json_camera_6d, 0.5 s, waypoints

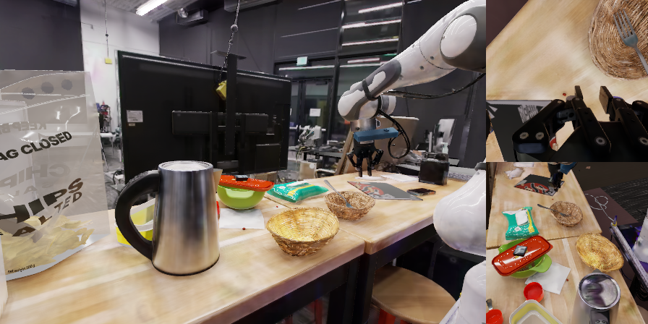R 482 45 965, 14 97 18, -99 12 10, 30. Camera 323, 4 -98 -17
{"arm": {"position": [0.482, 0.045, 0.965], "rotation": [-0.078, 0.196, -0.977, -0.987, 0.120, 0.103], "gripper": 0.030}}

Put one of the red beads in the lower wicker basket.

{"arm": {"position": [0.529, 0.063, 1.023], "rotation": [-0.198, 0.159, -0.967, -0.980, -0.037, 0.194], "gripper": 0.030}}
